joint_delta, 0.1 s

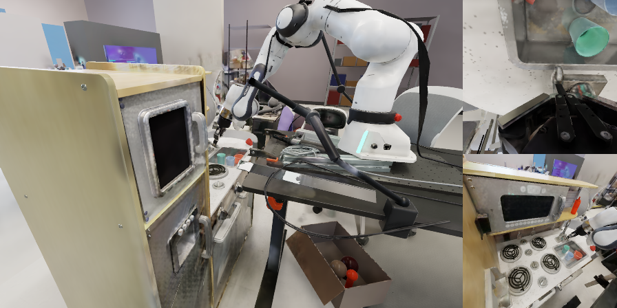R joints -35 64 14 -99 -29 182 -7, 669 -195 51, 39 3 -92, -9 100 0, 0. Camera 148 819 469, 35 -85 -40, -92 -39 0

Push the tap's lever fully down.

R526416470414529484580540
